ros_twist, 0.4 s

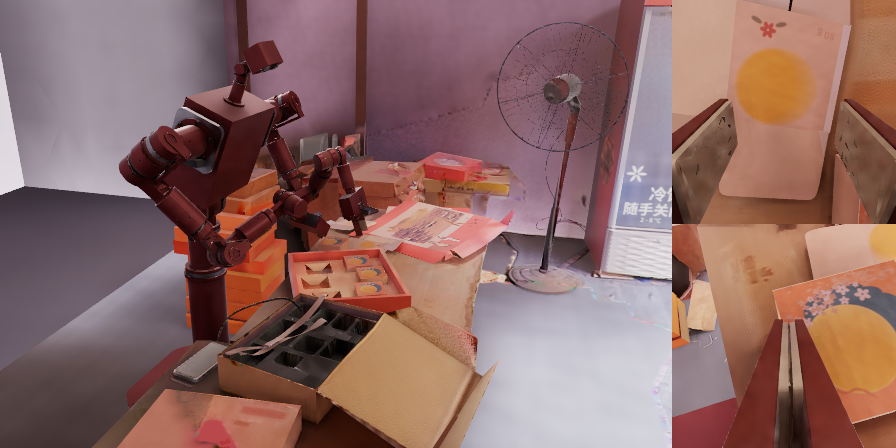R 239 200 72, 18 72 -67, 95 -30 -6, 0. L 361 290 72, 29 0 -96, -3 -100 -1, 44. Camera 977 -1679 846, -32 88 -34, 94 34 0

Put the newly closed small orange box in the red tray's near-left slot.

right_twist: {linear: {x: -0.014, y: 0.007, z: -0.002}, angular: {x: -0.04, y: -0.09, z: 0.21}}
right_gripper: {position: 0.000}
left_twist: {linear: {x: -0.013, y: -0.053, z: -0.014}, angular: {x: 0.01, y: 0.33, z: 0.00}}
left_gripper: {position: 0.044}
